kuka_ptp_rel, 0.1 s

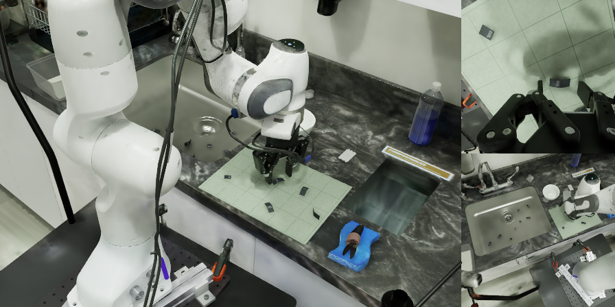R joints 0 -3 -19 -157 -3 155 101, 371 -128 26, -1 -1 -100, 89 -46 0, 55. Camera -439 -544 830, 64 44 -63, 57 -82 1

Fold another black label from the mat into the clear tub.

PTP_REL {A1 0.05, A2 0.05, A3 0.00, A4 -0.01, A5 0.05, A6 0.06, A7 0.00}
GRIP(54.2)
